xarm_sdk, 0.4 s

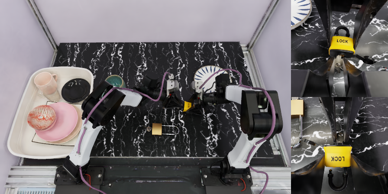R 316 -174 53, 11 87 -47, 99 -14 -3, 47. L 327 -132 58, -11 -97 -23, -99 9 11, 18. Camera -176 11 962, 51 2 -86, 1 -100 -2
right.set_servo_cartesian([315.6, -174.1, 53.0, -176.9, -61.8, 79.1])
right.set_gripper_position(459)
left.set_servo_cartesian([327.2, -132.3, 58.0, 154.0, -74.9, -69.8])
left.set_gripper_position(174)

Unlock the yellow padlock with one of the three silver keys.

right.set_servo_cartesian([313.7, -194.0, 28.4, -177.1, -61.8, 78.2])
right.set_gripper_position(32)
left.set_servo_cartesian([328.1, -150.9, 35.9, 163.2, -75.2, -78.0])
left.set_gripper_position(0)
